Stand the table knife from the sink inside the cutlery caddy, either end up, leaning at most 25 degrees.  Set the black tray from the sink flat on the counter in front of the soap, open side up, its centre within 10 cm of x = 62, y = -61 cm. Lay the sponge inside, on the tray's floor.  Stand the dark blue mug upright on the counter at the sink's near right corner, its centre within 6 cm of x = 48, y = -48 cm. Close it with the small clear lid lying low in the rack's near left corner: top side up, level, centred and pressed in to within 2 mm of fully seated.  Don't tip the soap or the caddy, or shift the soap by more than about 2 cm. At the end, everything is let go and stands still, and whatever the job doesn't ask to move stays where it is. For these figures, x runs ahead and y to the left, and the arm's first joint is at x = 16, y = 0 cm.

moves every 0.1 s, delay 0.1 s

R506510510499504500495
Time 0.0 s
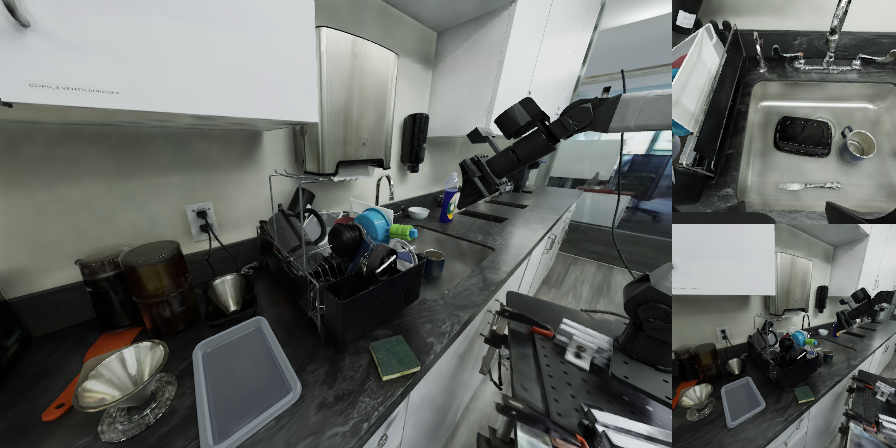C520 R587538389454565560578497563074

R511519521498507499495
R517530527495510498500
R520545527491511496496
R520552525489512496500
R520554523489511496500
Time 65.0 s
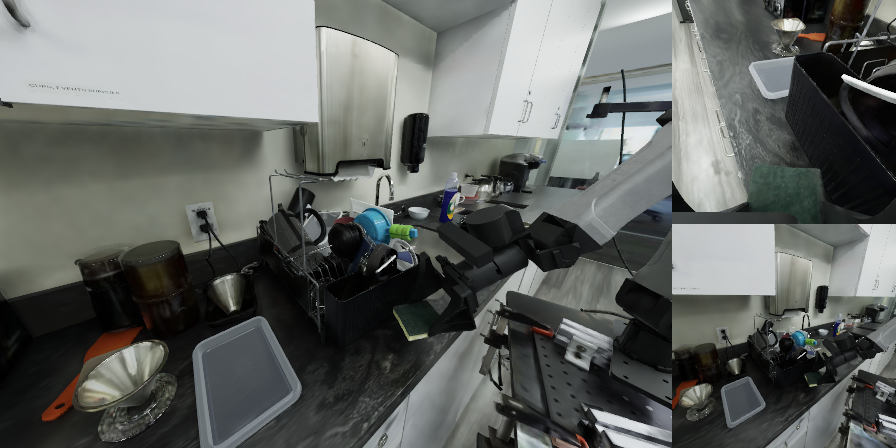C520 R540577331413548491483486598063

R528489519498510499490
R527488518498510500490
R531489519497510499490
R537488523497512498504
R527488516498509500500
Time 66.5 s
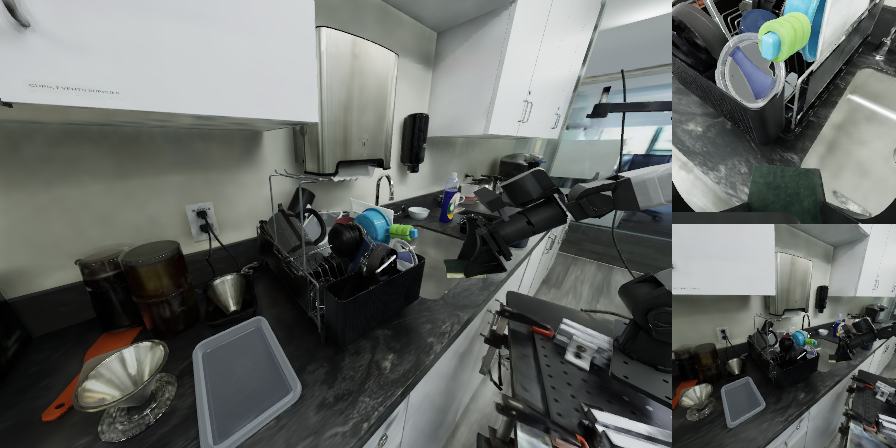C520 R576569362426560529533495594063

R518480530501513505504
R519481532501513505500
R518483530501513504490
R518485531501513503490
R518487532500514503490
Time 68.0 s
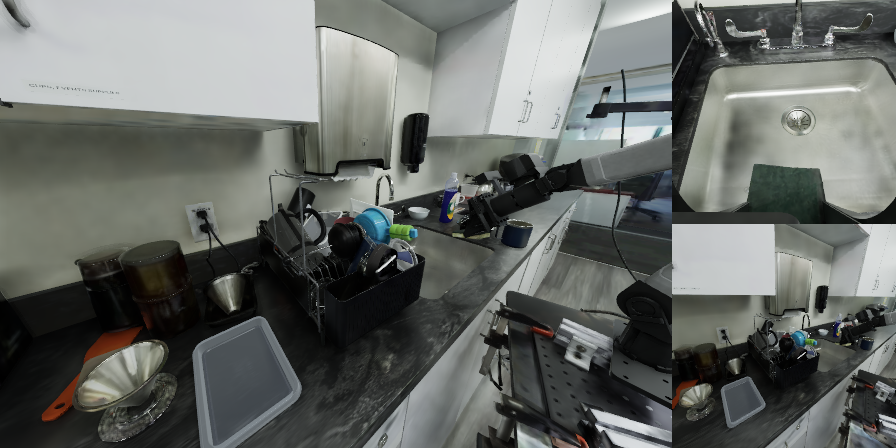C520 R605564404458562566584499554063

R524486538504518501504
R525487538504518501500
R525488537504518501490
R526489538504518501490
R526490539505518501490
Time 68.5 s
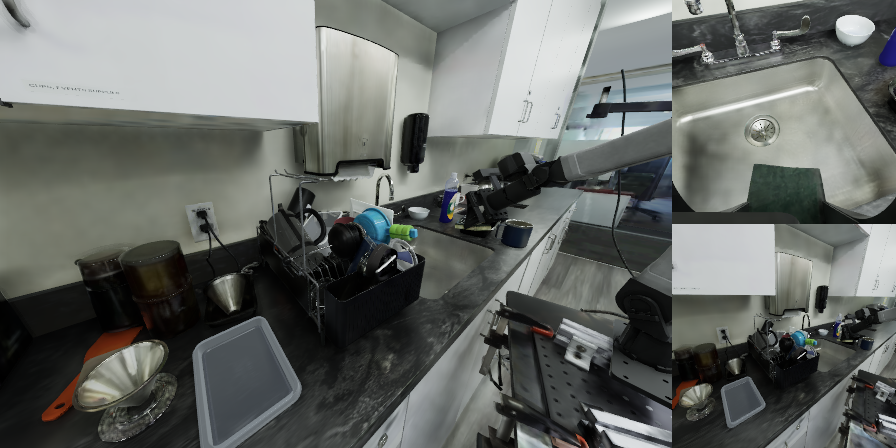C520 R616564418475562574594498533063

R527490539505518500504
R527492538505518500500
R527492539506518500490
R528492538506518500490
R521491527505514500490
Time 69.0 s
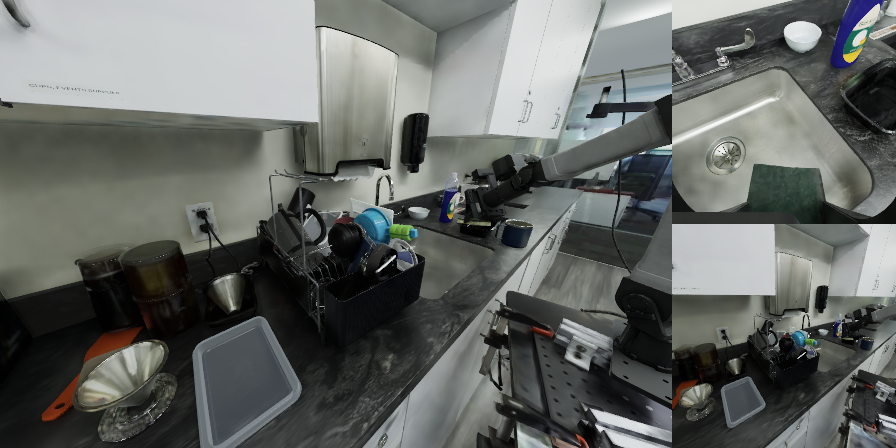C520 R626565434493560579599496512063

R521491527506514500504
R522491532507514500500
R527492538507516500490
R521493527505513500490
R521493526505514500490
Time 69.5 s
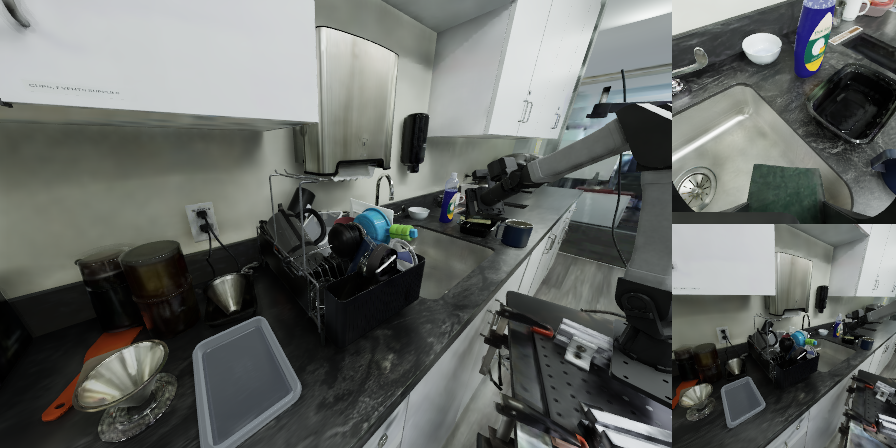C520 R636567445508558581600495493063

R522491531506515500504
R526492537507517500500
R522492527506513500490
R522493526506514500490
R523492531506515499490
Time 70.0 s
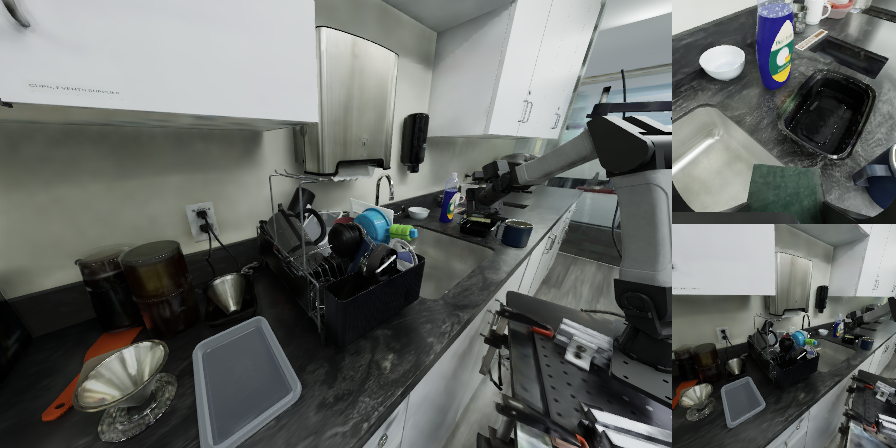C520 R645569456523555580597494476063

R526493537507517499504
R521494525505513500500
R522496523504514500490
R524495527505515500490
R527495535506517499490
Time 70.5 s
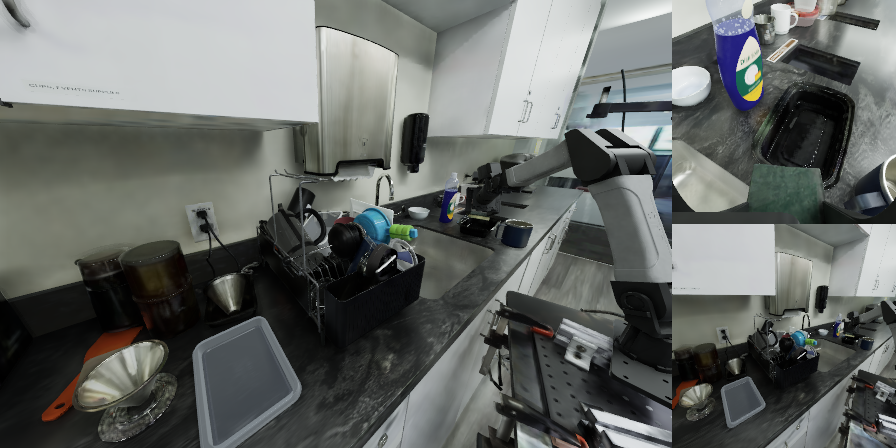C520 R653570468537551578591494460063

R521496524504513499490
R521501522504513499504
R522503525504513500500
R524505529505513500490
R519504520504510500490
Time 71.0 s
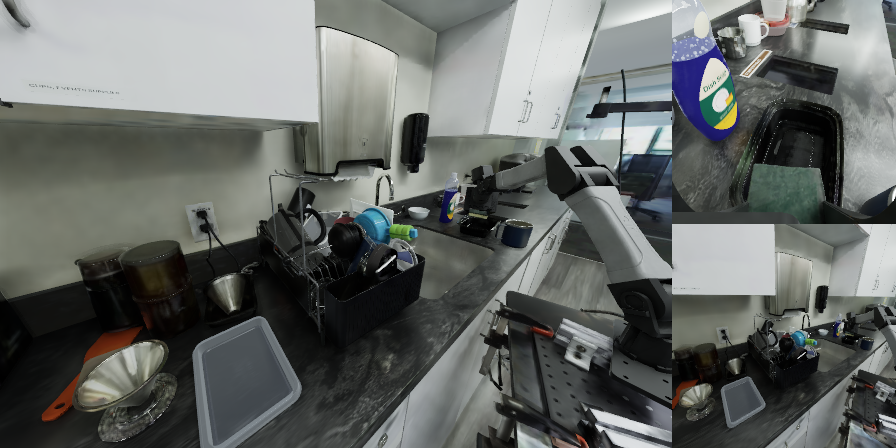C520 R662573480550548572584495445063

R516506514503508500490
R512505513503506500504
R510504514503505500500
R509505511502504500490
R508505509502504500490
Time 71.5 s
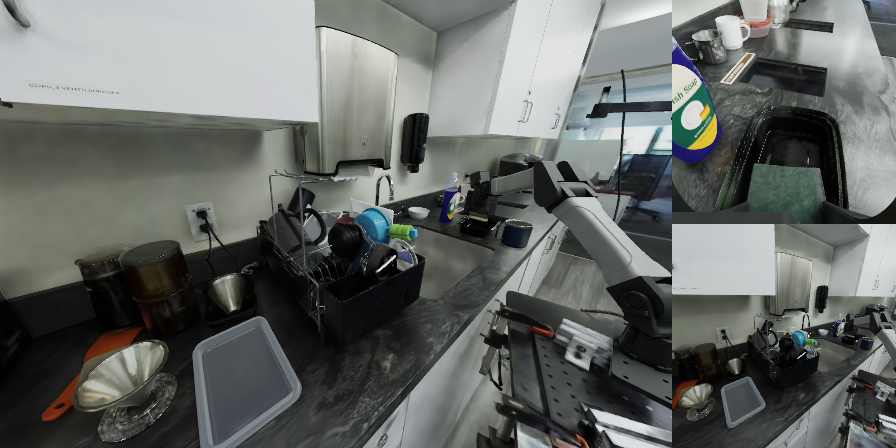C520 R669578486556547568579495438063

R506503508502503500490
R505501507502503500490
R504500507502503500504
R505500507502503500500
R505500507502503500490
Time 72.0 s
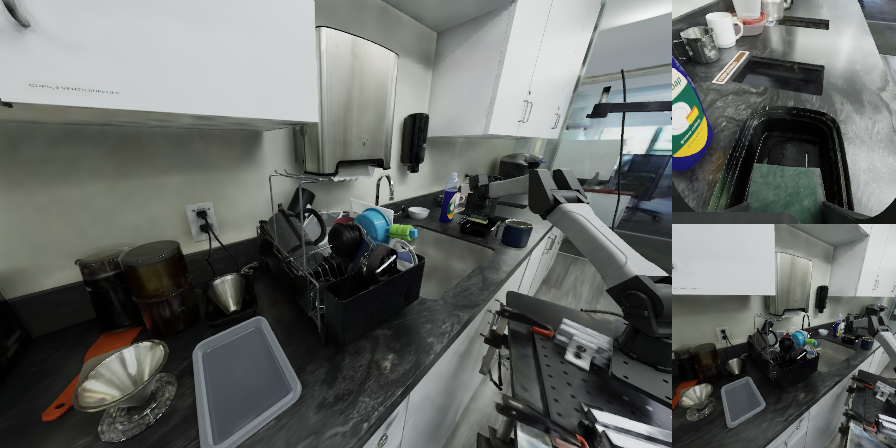C520 R671581489558547566577495436063

R504500505
R502498503
R501496502501501500504
R500495502
R500495502502501500490
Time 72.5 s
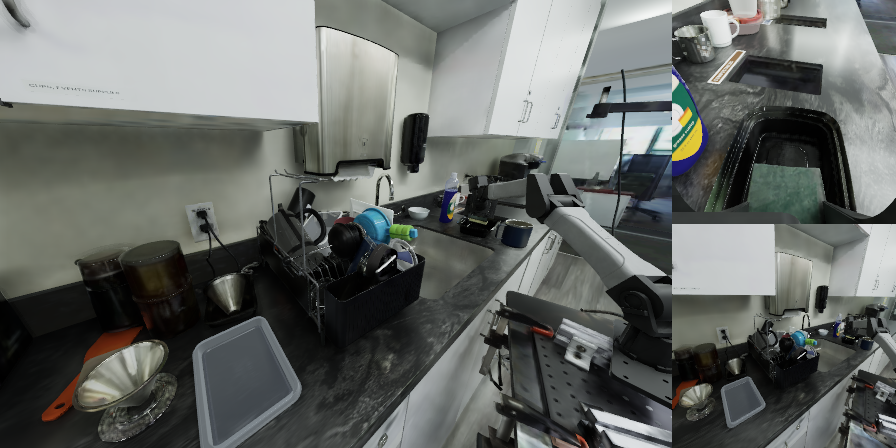C520 R672583490559547565576495435063

R500496502
R500497501
R500497501501500500504
R499498501
R499498501501500500490
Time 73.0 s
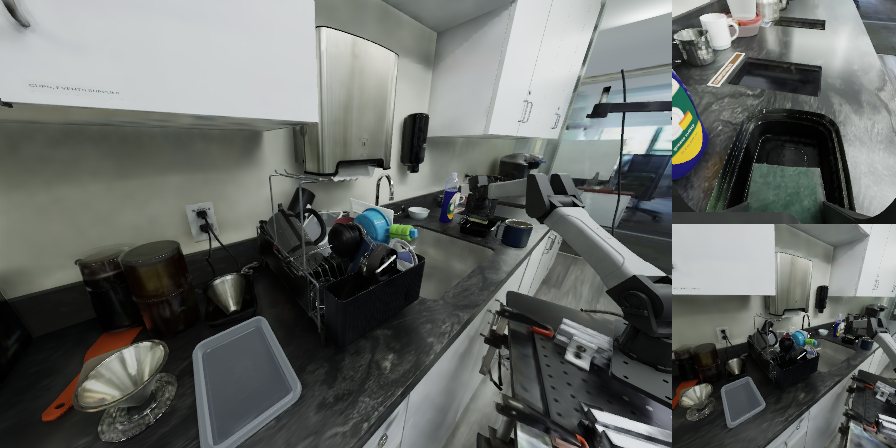C520 R672582490560546565575495434063

R499498501
hold
R499499501500500500504
hold
R499499500500500500490
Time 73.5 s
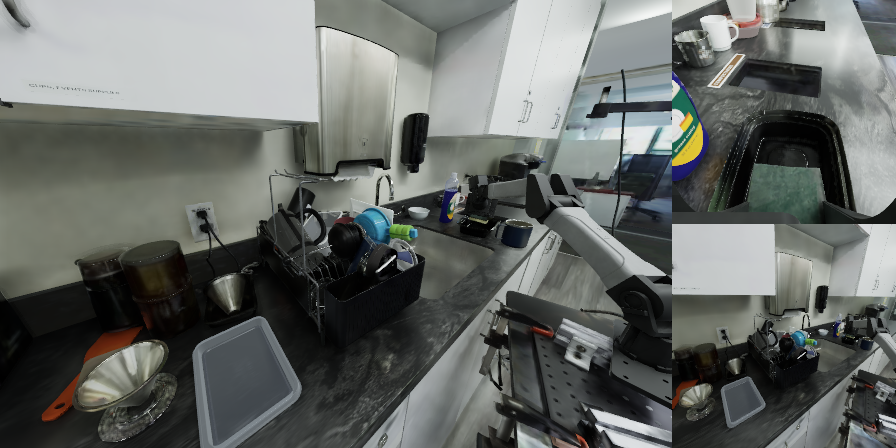C520 R672581490560546566575496434063

R499503499
R499504498
R499504498499500500504
R501515501498499500500
R502525504497497501490
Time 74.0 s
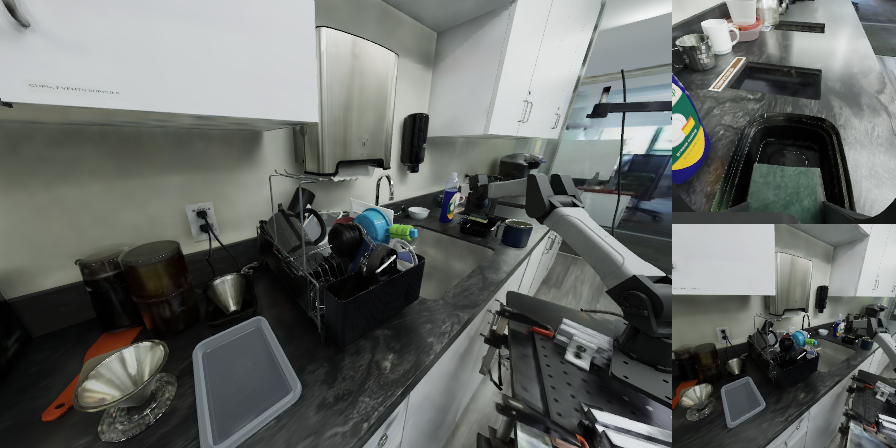C520 R672581491560545566575496434063

R503534506497496502490
R504535508497496502490
R504523507499496502504
R502510506501497501500
R500498505502497501514
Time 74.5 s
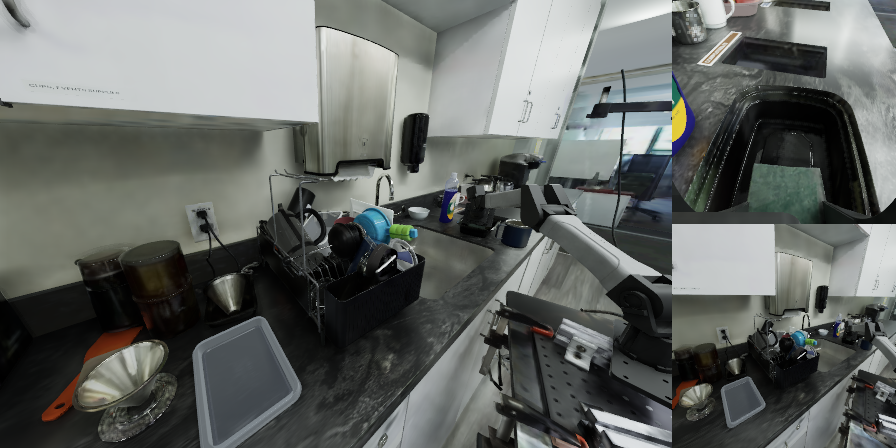C520 R673594491559550564576494435063

R499496504502497500511
R499497503501497500507
R499499502
R499500500499497500500
R499500500499497500500
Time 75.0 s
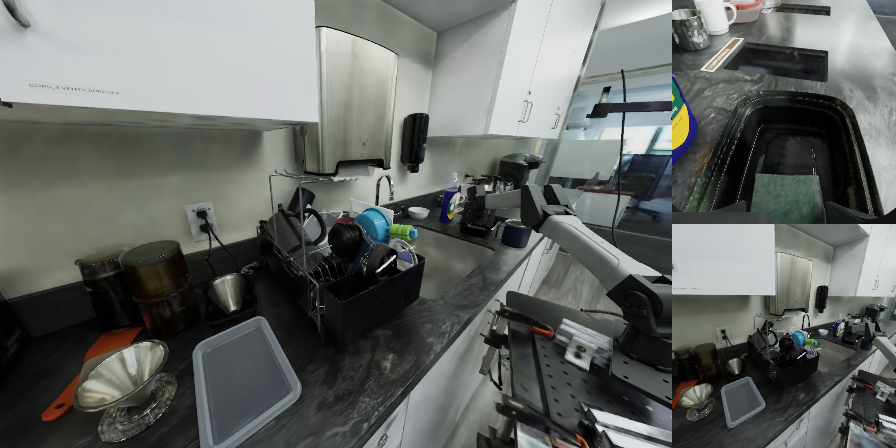C520 R674594492558548566576496435074

hold
R498485498
R497469497
R496453497502500499500
R494438499505500498500
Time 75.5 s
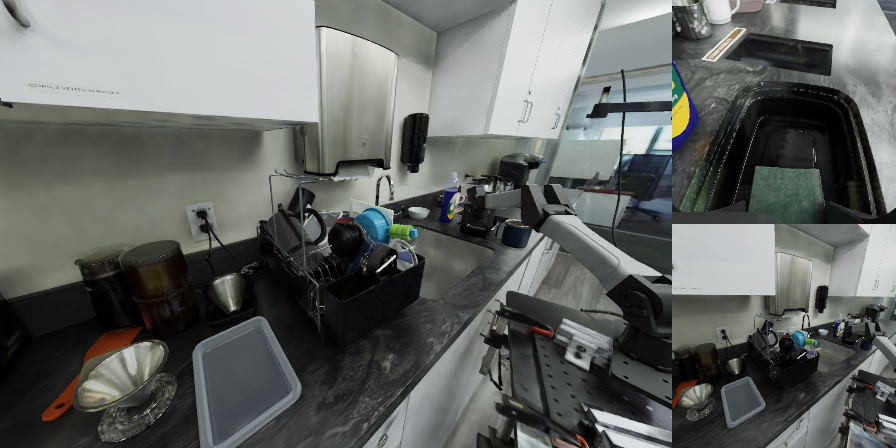C520 R673595491557551565578494437074

R493425502508500498500
R492418502509500498500
R494429504510501498495
R486443495507494495495
R477457483501487493500
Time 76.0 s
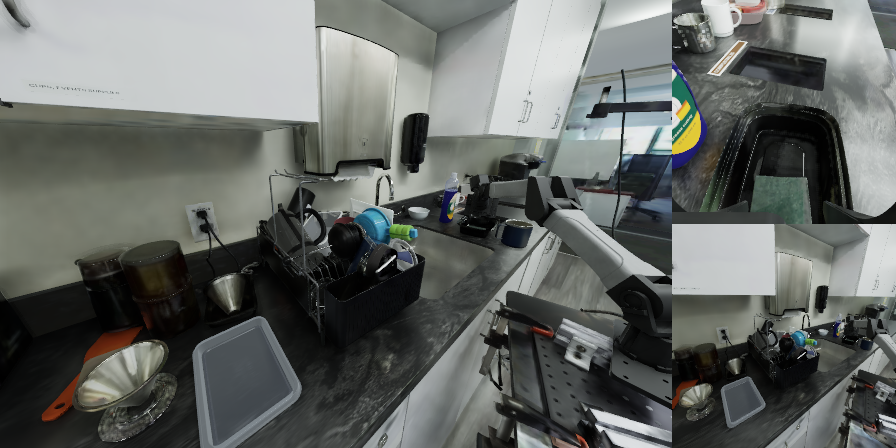C520 R673582489557550565578494438069

R468469471495481491500
R462475470493478491500
R460480470491476490492
R461482470491476490492
R463481470492475490494
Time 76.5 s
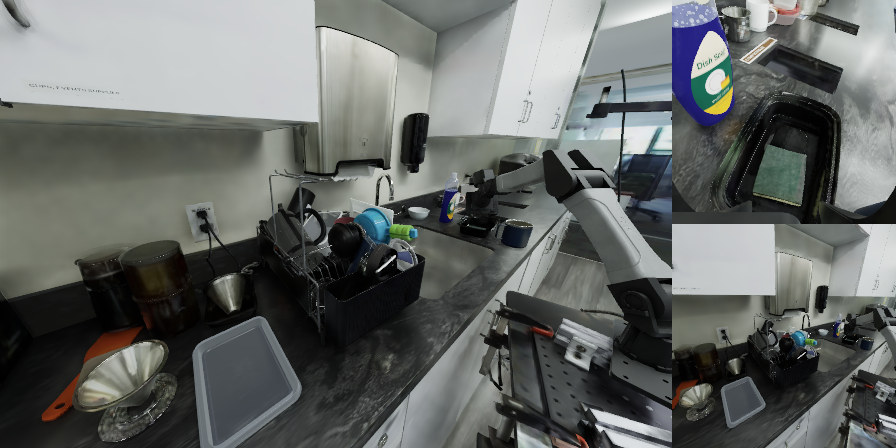C520 R663577477546552572589481458061

R464479470493475490500
R464478471493475490493
R463479472494475491500
R463481471494475491493
R463483470493475491500
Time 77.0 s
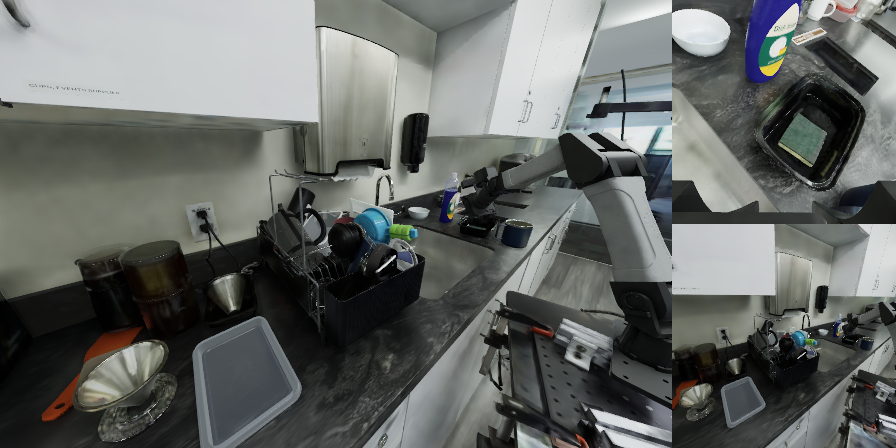C520 R651575464529559576594467489050

R464486470493475490493
R465488471492475490500
R466493471492476490500
R467496473492476491500
R468499474492476491500
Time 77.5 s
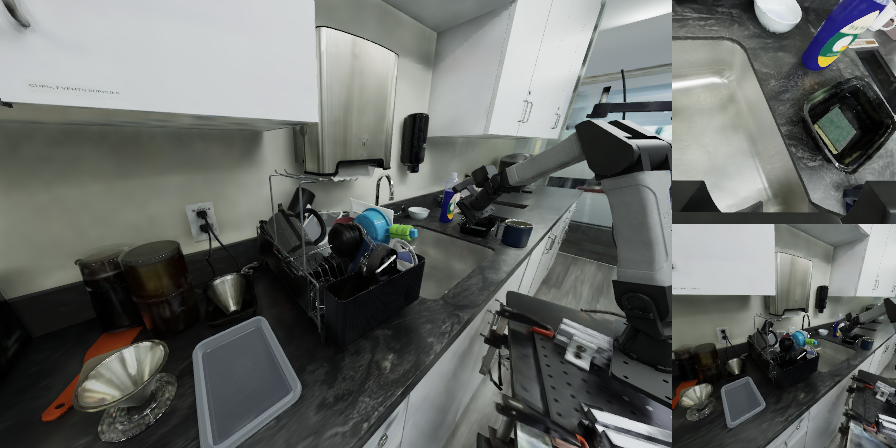C520 R641575453515566574589459519042

R468501475493475491500
R469504477493475491500
R469506477492476491500
R470507478492476491500
R470507478493476491500
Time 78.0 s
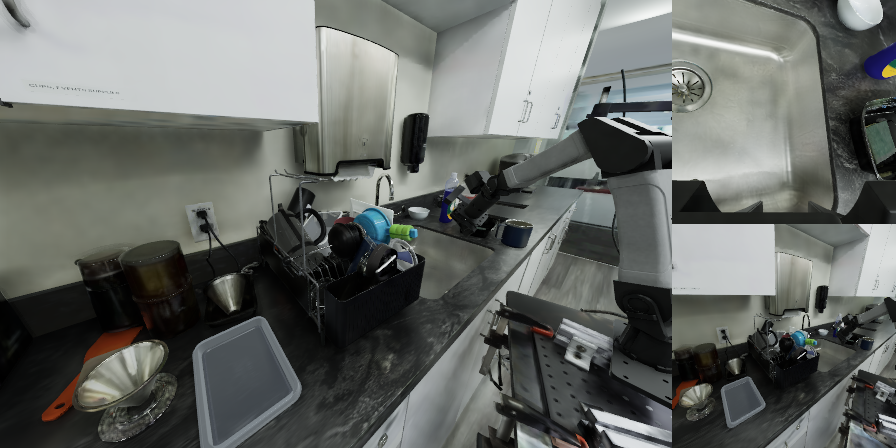C520 R629581442500577564572455553042

R471507478493476491500
R471507477493476491500
R471507478493476491500
R472509478492476492500
R472511478492476492500
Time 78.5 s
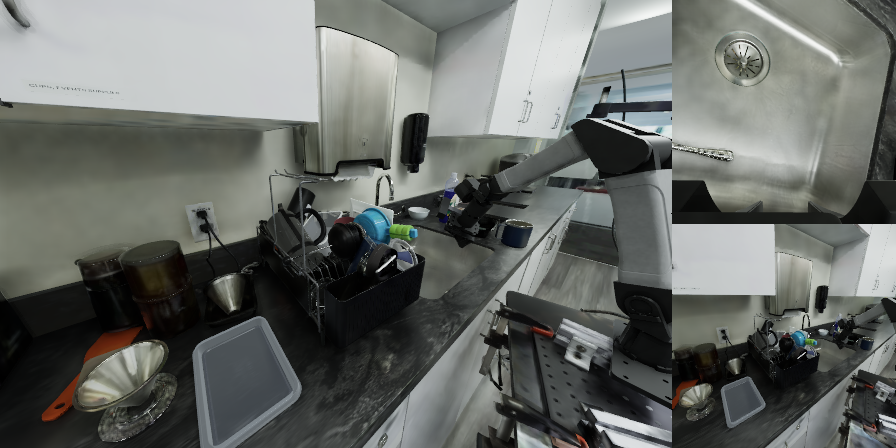C520 R619588432491585552547458577042

R472514478492476491500
R472518477491476491500
R473522475489476490500
R474525475488476490500
R474524477489476490500
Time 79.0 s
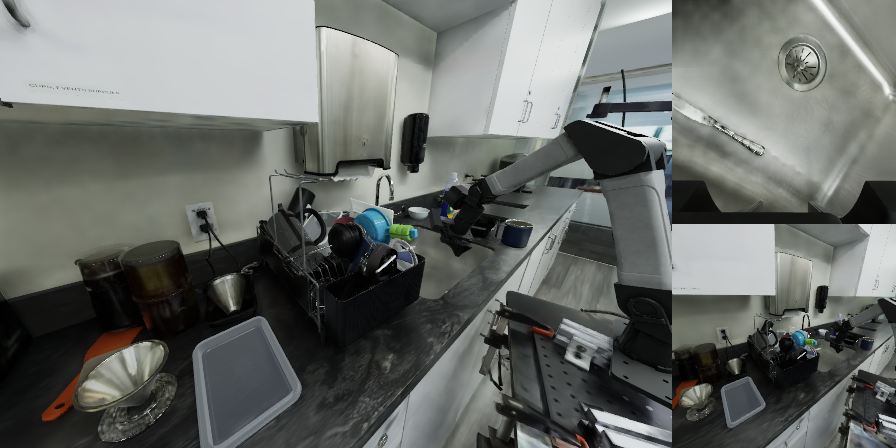C520 R609593423487592537517466592042

R472520481491476491500
R471517484492476492500
R472517488493476492500
R474518492493476493500
R477523495493477493500
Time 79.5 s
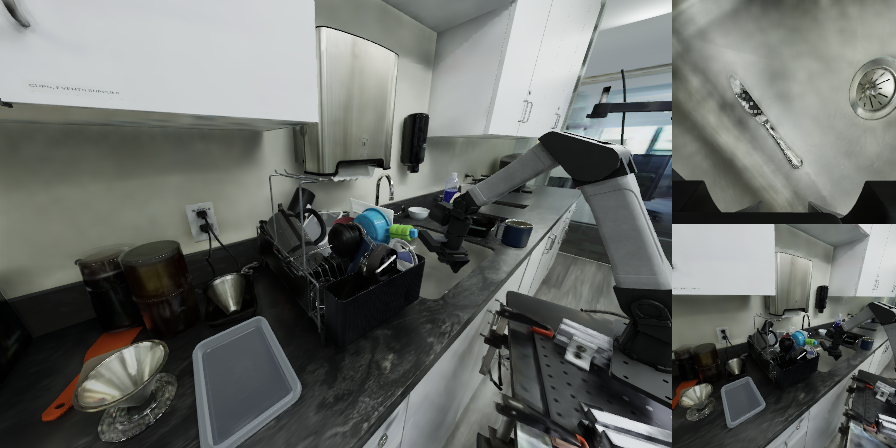C520 R601604412491598517485482597042

R480527497493477493500
R483528499493478493500
R486525500494479494500
R487521503495482495500
R488511504498487497500
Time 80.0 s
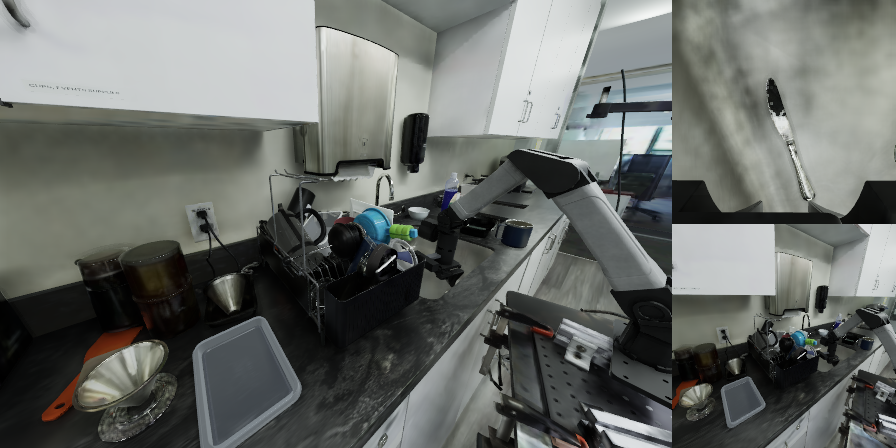C520 R597616408499600502459498591042

R488509505499489498500
R489508505499490498500
R489509504499491498500
R491509503499492498500
R491507502499493498500
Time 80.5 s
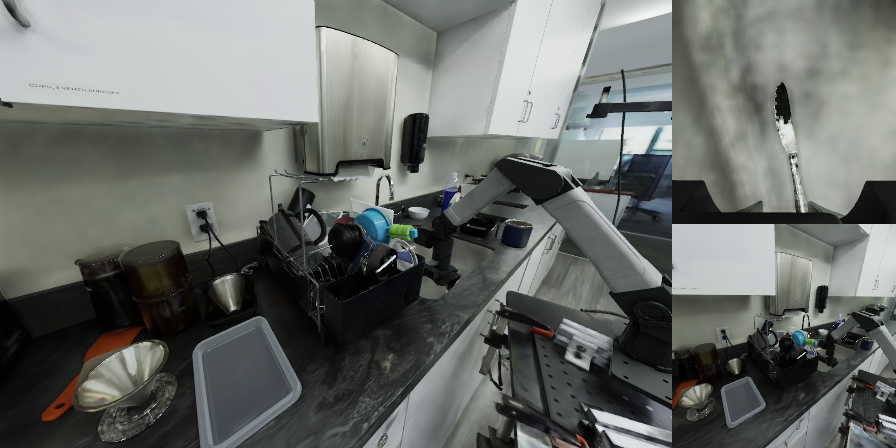C520 R596621409501600498449502586042

R491507503499493498500
R491507504499493498500
R491506504499493498500
R492503503500495498500
R492501504501496499500
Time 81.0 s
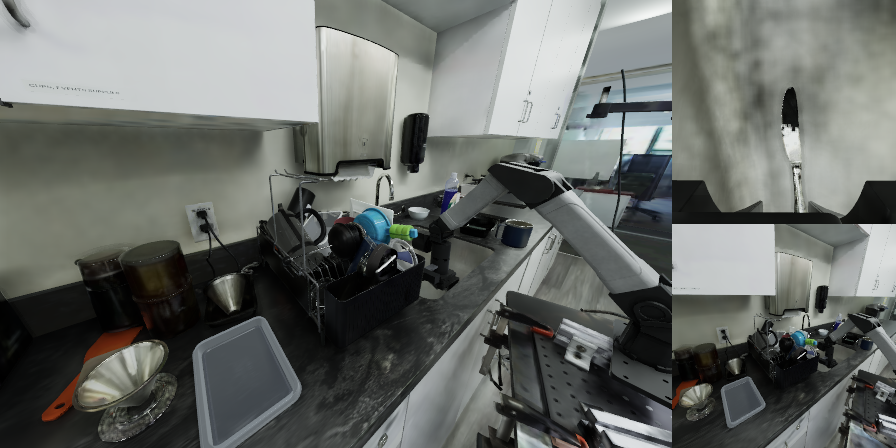C520 R596625408503600494443506582042

R492499504502498499500
R492499504
R492499504
R492499504
R494499503
